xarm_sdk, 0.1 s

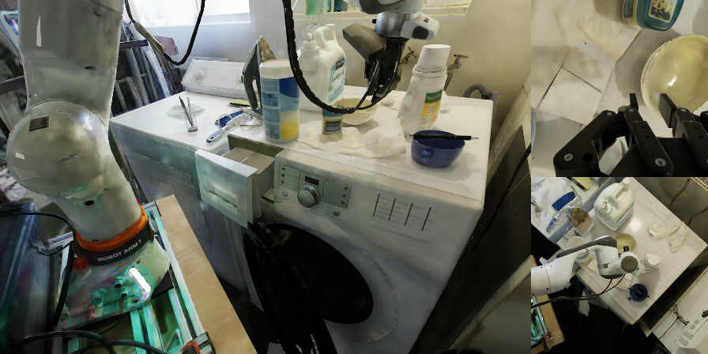R 706 -3 109, 9 24 -97, 32 91 26, 28. Camera 89 -482 354, 38 73 -57, 86 -51 -8
arm.set_servo_cartesian([706.3, -2.6, 108.9, 164.9, 0.4, 160.4])
arm.set_gripper_position(282)

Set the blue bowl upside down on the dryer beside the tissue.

arm.set_servo_cartesian([704.8, -1.1, 111.1, 164.2, -0.3, 161.3])
arm.set_gripper_position(278)
